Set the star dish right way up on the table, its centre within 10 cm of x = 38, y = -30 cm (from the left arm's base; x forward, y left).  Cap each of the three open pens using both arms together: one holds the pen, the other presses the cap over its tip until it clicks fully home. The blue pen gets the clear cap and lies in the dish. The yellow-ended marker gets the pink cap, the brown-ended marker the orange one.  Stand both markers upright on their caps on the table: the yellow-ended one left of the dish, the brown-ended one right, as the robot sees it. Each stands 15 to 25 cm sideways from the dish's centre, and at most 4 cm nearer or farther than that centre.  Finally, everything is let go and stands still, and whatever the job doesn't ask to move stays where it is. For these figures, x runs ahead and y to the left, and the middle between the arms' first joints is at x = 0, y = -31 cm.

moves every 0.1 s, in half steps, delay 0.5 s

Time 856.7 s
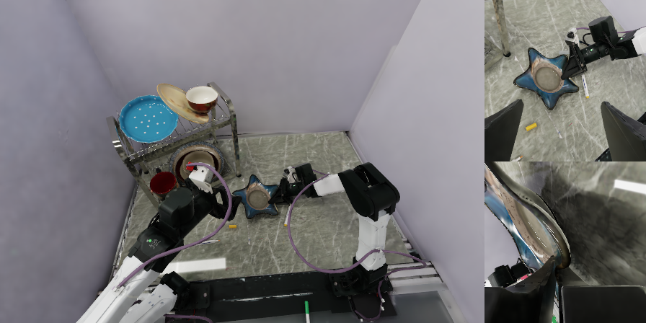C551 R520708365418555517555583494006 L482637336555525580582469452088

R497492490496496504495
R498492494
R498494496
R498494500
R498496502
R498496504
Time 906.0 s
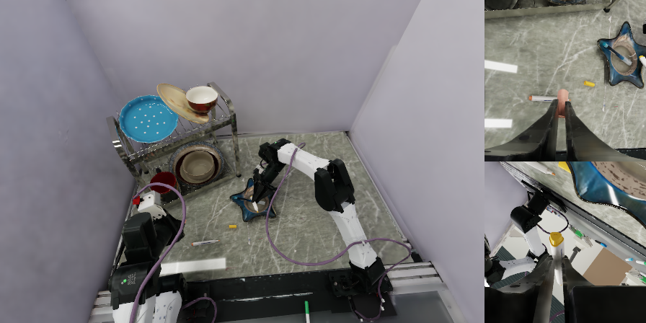C551 R500683351437559451576558471011 L444657323506555583591462518009

R498436500503504512490 L555458523495468476492
R498436500503502512490 L573466522495472474492
R498436500503502512490 L585470522493472472492
R500440498503502510490 L597480521494474470492
R500448500504502508490 L605486521492476470492
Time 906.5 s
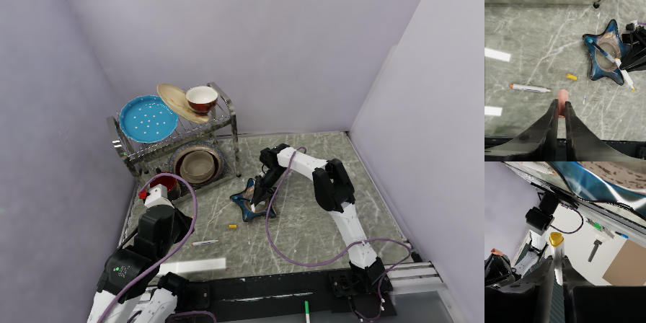C551 R500685349436557448577550461011 L453650322505560580587458526009

R502464500 L609496524492476470492
R502486502 L611500524492478470492
R502504502 L611508524491478472492
R502508504 L613512524491480472492
R500510504 L615512528493484472492
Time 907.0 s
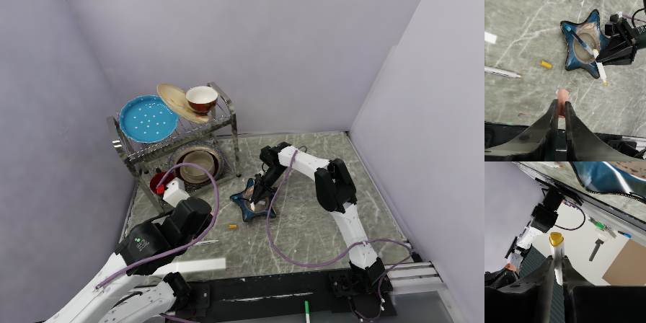C551 R500679349433555449574555461011 L470647323507566575580451535009

R498510504 L616512534496486470492
R498510502 L600514539499490474492
R500512502 L586518542499496478492
R500512500 L556514537501498484492
R500512500 L534512532501496488492
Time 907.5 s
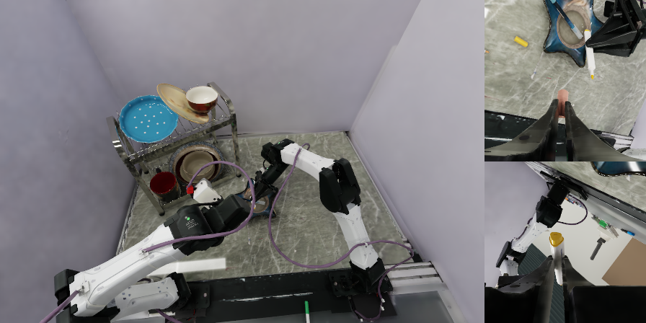C551 R500676349432554450573555461011 L489653325506574567573451547009

R500512500 L523506523501496490492
R500512500 L517504519500498492492
R500512500 L519506515500500492492
R500510500 L519506513500500494492
R500508500 L519506513500500494492
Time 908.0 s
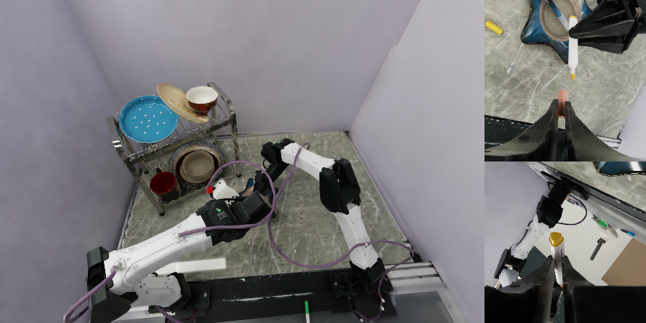C551 R500676349432554450573556461011 L500658329508575566569448550009

R500504500 L517506511
L515506511
L510504506
L506502502
hold
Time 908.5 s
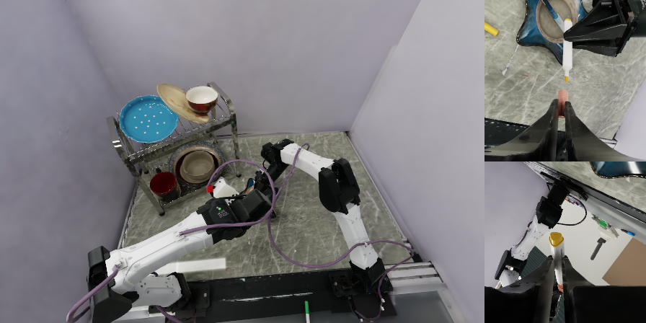C551 R500677349433554450574555460011 L500658330508575566568447551009

L498504498
L498506498
L496506498
L496504498
L498504498
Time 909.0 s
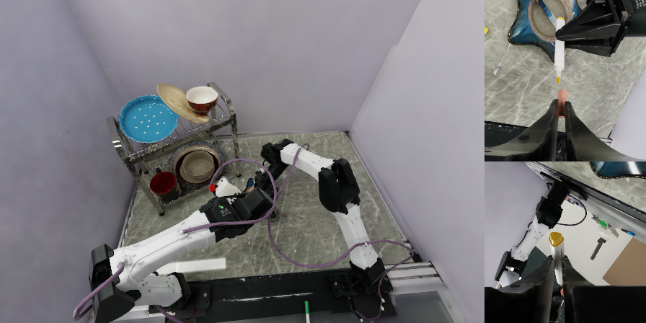C551 R500677349433554450574555460011 L502658332510574566566445551009

hold
hold
L494502500500502504492
L488504501502502508492
L488504501502502508492
L486504501502500506492
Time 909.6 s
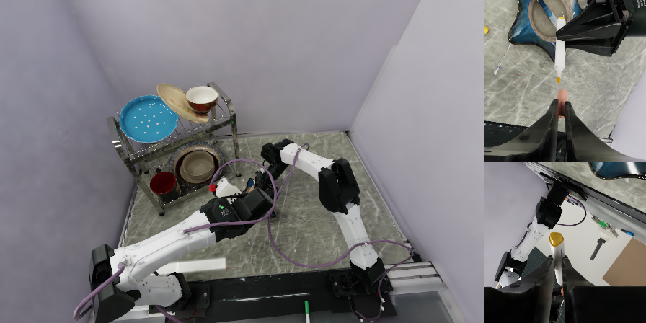C551 R500677349433554450574555461011 L502658332510574566567446551009

L488502503
L488502503
L490498503
L492496504
L492494504
L492494504
L492494504
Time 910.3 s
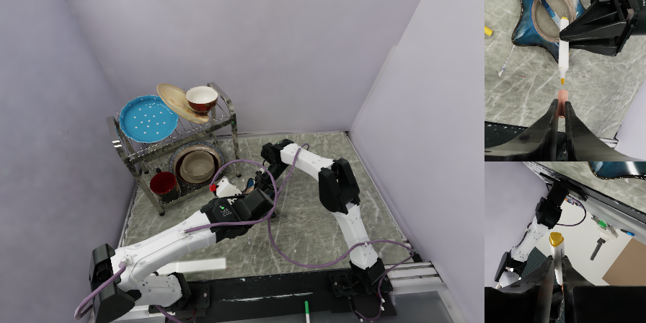C551 R500677349433554450574555461011 L501659331509575566569448550009

L494494504
L494496502
L496496502
L496496500
L496496500
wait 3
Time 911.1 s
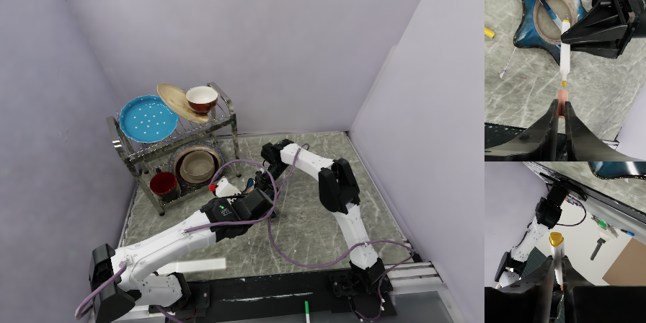C551 R500677349433554450574555461011 L501659332508574566569448550009

hold
hold
L500504500
L500504502500498500492
L500506504
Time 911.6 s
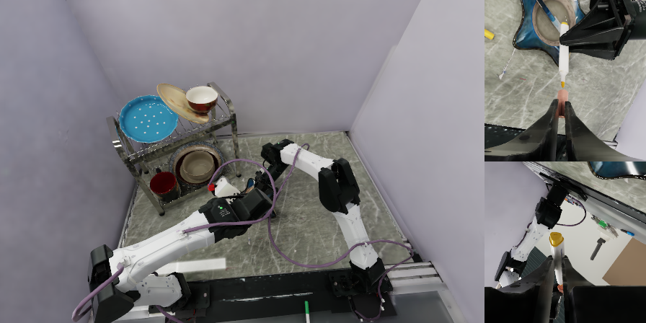C551 R500677349433554450574555460011 L500659332508574567569447550009

L500508506500494500492
L502508508500494500492
L503506510500492498492
L503510512498492498492
L503512512498490498492
L505514514498490498492
L507514512498490498492
L505512512498492498492
L505510510498494498492
L506508508
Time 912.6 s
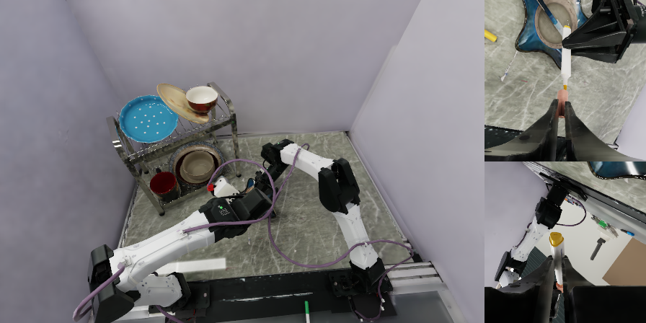C551 R500677349433554450574555461011 L499659333506574567568448551009

L506508506
L506508506
L506508506
L506506506
L504504504
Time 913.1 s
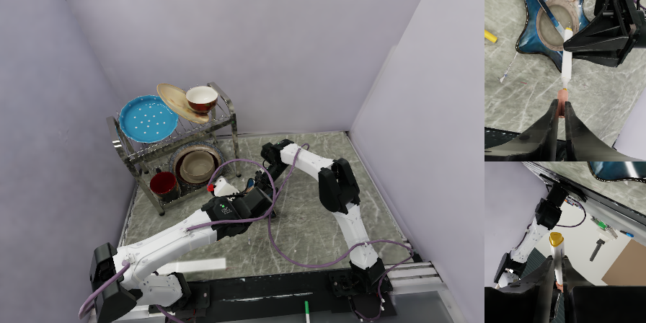C551 R500677350433555450574555461011 L499660334505574567567448553009

hold
hold
hold
hold
hold
L502500496
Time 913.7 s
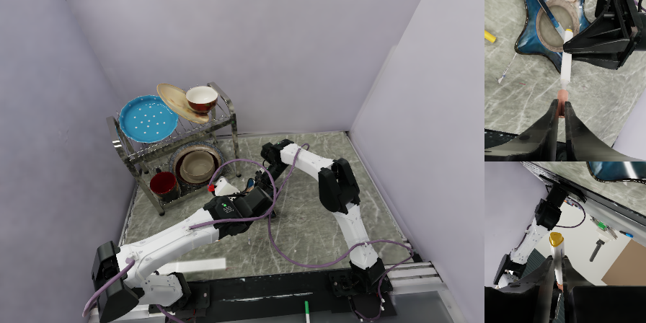C551 R500678350433555450574555461011 L500661335504575567566448554009

L502500496
L502500496
hold
hold
L500506502496506496492
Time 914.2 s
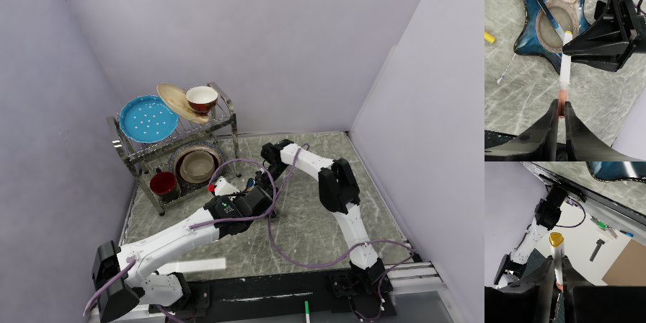C551 R500678349433555450574555461011 L500661335504574567565448555009

L498510508491512490492
R498496498498500500490 L497514510490512492492
R498494494 L495516512494510494492
R499490490494500500490 L495514510500506500492
R499486490492500500490 L493516514
R501486490492500502490 L493514514
R501486490492500502490 L491514512
R499484490494500502490 L492514510
R499484490494500502490 L492514510
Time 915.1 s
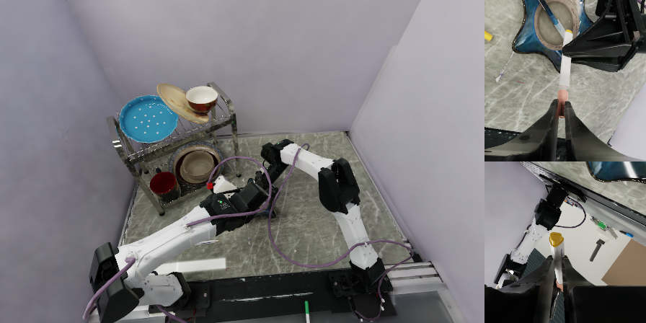C551 R500678350433555450574555461011 L500663336509577563565447555009

R499484490494500502490 L492514510
R499484490494500502490 L492512508
R499486490494500502490 L492510506
R498486492 L492510504
R498486492 L492510504
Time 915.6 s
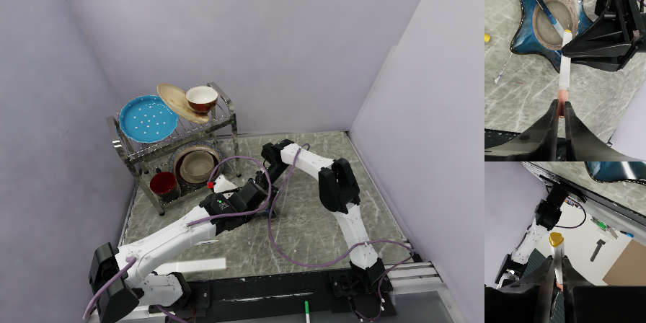C551 R501678350433555450574555461011 L500663337510577563565447554009

R498488492 L492510504
R498488492 L492508504
R498488492 L492510504
R498488494 L492508504
R498486494 L492508504
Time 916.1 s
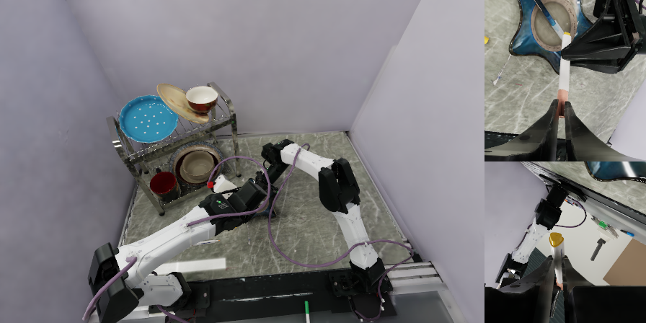C551 R501678350433555450574554460011 L500663337511576564565446553009

R498486494 L492508504
R498488494 L492508504
R498488494 L492508504
R498488496 L492508506500496506492
R498488496 L492508506500496506492
R498488496 L492508506500496506492
R498488496 L492508506500496506492
R496488496 L492508506500496506492
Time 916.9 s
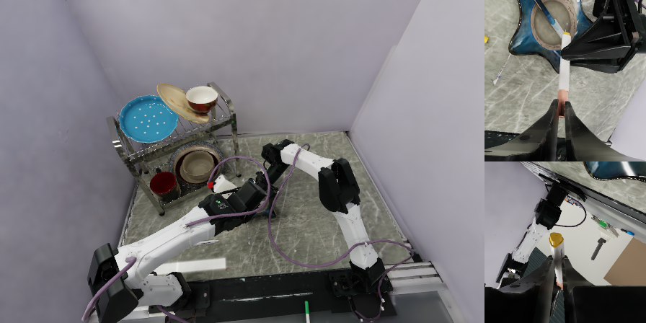C551 R501678349433555450574554460011 L500663337512576564565446553008

R498488496 L492510506500496506492
R498490496 L492508506500496506492
R498490496 L492510506500496506492
R498490496 L492508506500496506492
R498490498 L492508506500496506492
R496490498 L492510506500496506492
R496490498 L492510506500496506492
R498494498498500502490 L494506504500498504528
R500498498498500500490 L498504500500500502528
L498504500500500502525
R507536526518500493490 L504494494
R512562545529502487490 L493484490498506502500
R515578555533502486490 L479480487496510506500
R517594567545504486490 L440458489495508510500
R518610579555504487490 L404436489495506514500
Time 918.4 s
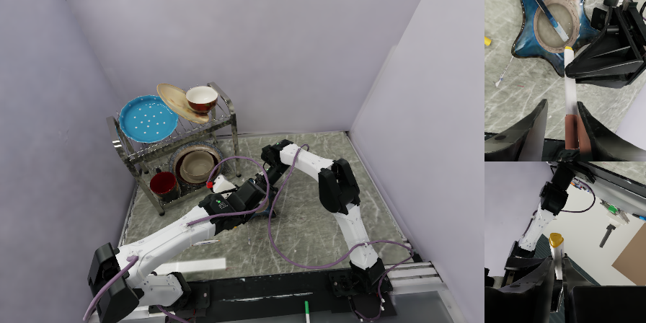C551 R499669342431544442572551453011 L499665338510577563566448554035

R509620593577510482490 L364412493499498516500
R503624604599516475490 L340396490503494516500
R491610604624522466490 L350384492507496510500
R475586607642526465490 L362382495510500505500
R462568608650530464490 L380388500512498503500
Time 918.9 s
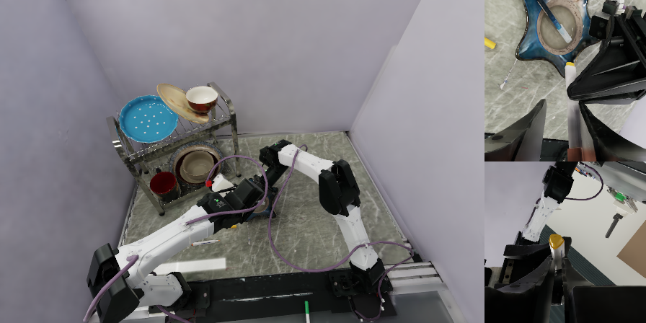C551 R498668342431541441571551452011 L494664340509578562567449554037

R450556616654534466490 L396396505512496499500
R445550631654540468490 L430414504512496497500
R444540649654546470490 L456426504514498495500
R438522661654548474490 L490446499512504493500
R433500667657550480490 L508458496510508493500
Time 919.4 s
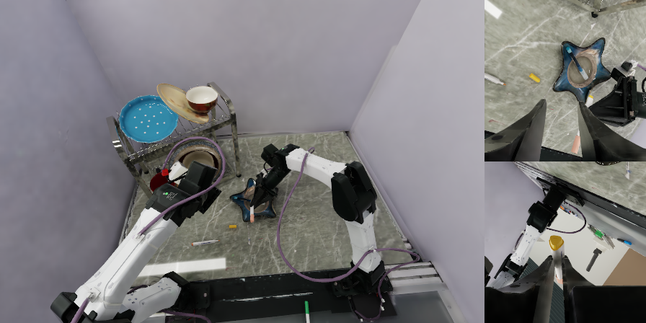C551 R499675341434567465575559472011 L460647343491576565563454562037

R424478664661552484490 L518458497510508493500
R416458662665550488490 L520458497510508493500
R404440659669550493490 L518458497510508493500
R394424659674550495490 L518458499510508493500
R386420654674552497490 L516464499510506493500
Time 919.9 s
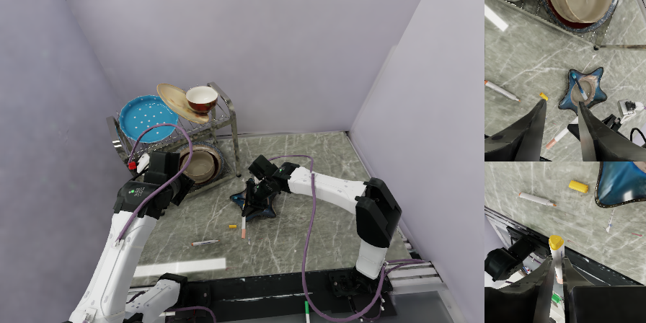C551 R491680339445583510584554507011 L447641344485574565559453566037

R382426648674556497490 L514478497506504494500
R381442638668558497490 L508492496
R381438626664558502490 L504496498
R394448617646556511490
R403464603629554519490
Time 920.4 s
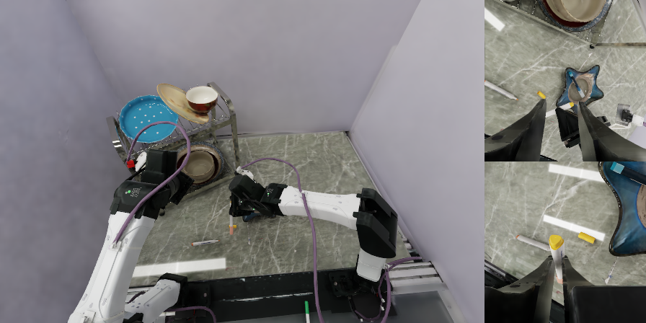C551 R477678343448567552585539534011 L448636345488572568559450563037

R427492592607556519490
R452528578585556518490
R482540569567556519490
R509534559551554521490
R535504558537554526490
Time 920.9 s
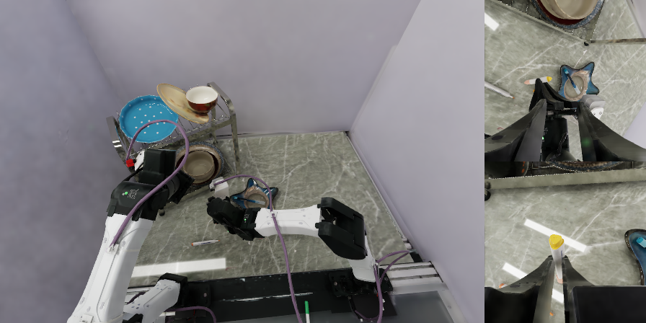C551 R459682350447537576584511553011 L449636344490572569559449562037

R555504557523552521490
R559504559517552521490
R559506557515550521490
R559506557513550519490
R559504555513550521490
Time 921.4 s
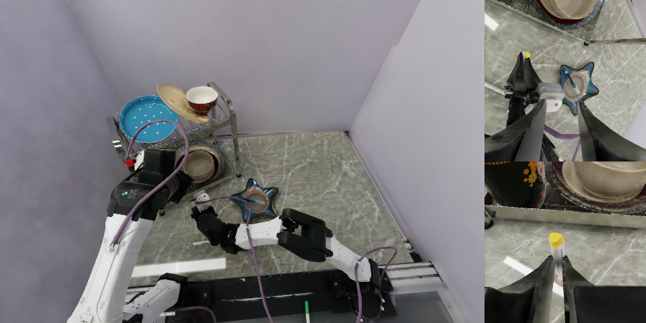C551 R446689352446512583584496555011 L449635344490572569559449562037

R559506555513550521490
R559506555513550519490
R559504553511550519490
R558504549509546516490
R558504543505542512490
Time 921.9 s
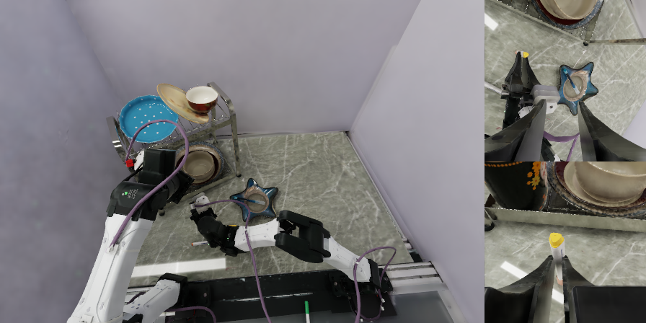C551 R445689353446510584584495554011 L449635344490572569559448562037

R554502537504538508490
R549502528502532504490
R543502522502528502490
R535502514502524500490
R528504507500518500490
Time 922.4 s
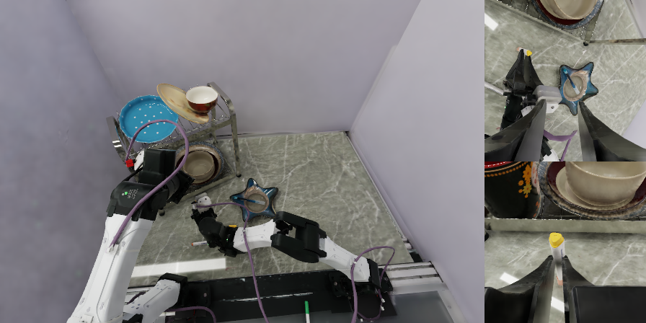C551 R446689356452503588588499548011 L449635344490572569559448562037

R522504503500514498490
R514502501500510498490
R508502498
R502502496
R498502496
